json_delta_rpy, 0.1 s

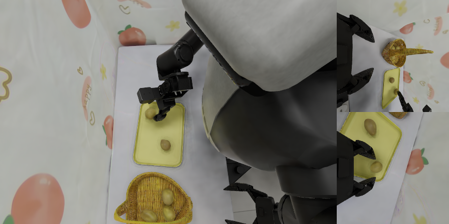R 257 -138 54, 45 0 -89, 21 -97 10, 68. L 27 263 115, 80 -12 -58, -14 -99 1, 92. Camera 207 134 808, -3 -32 -95, -99 10 0

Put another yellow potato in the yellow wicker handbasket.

{"right": {"position": {"x": 3.4, "y": -0.3, "z": -9.0}, "grip": 0.75}}
